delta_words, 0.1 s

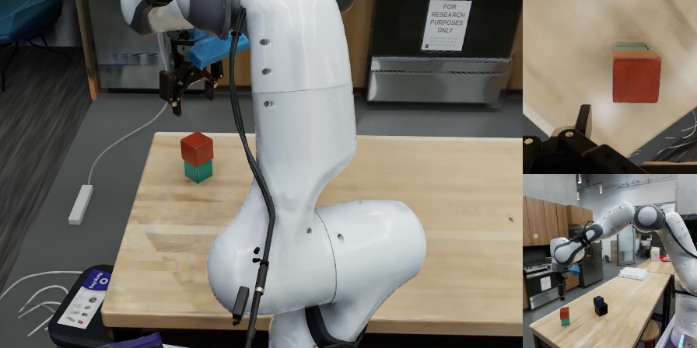R -138 668 1170, 1 100 0, -70 1 -71, 88. Camera 844, 0 58 81, 100 0 0

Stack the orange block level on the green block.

R left 1 down 2 away 1 tipaway 0 open 1
